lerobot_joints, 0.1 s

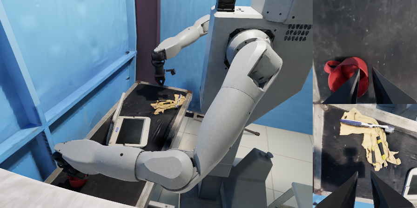R joints -43 -79 69 119 30 51 71, 372 -355 134, -14 -1 -99, -5 100 0, 28. L joints 39 45 -47 -67 -18 -3 80, 634 353 39, -6 -25 -97, -98 21 0, 28. Camera 234 882 824, 11 -82 -56, -99 -14 0
{"right_j1.pos": -43.4, "right_j2.pos": -79.3, "right_j3.pos": 69.4, "right_j4.pos": 119.0, "right_j5.pos": 30.2, "right_j6.pos": 50.9, "right_j7.pos": 71.1, "right_grip.pos": 31, "left_j1.pos": 39.4, "left_j2.pos": 44.7, "left_j3.pos": -46.9, "left_j4.pos": -66.5, "left_j5.pos": -17.6, "left_j6.pos": -3.3, "left_j7.pos": 79.7, "left_grip.pos": 31}

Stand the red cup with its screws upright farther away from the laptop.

{"right_j1.pos": -43.4, "right_j2.pos": -79.3, "right_j3.pos": 69.4, "right_j4.pos": 119.0, "right_j5.pos": 30.2, "right_j6.pos": 50.9, "right_j7.pos": 71.1, "right_grip.pos": 32, "left_j1.pos": 39.5, "left_j2.pos": 44.8, "left_j3.pos": -46.8, "left_j4.pos": -66.8, "left_j5.pos": -17.5, "left_j6.pos": -3.2, "left_j7.pos": 80.2, "left_grip.pos": 33}
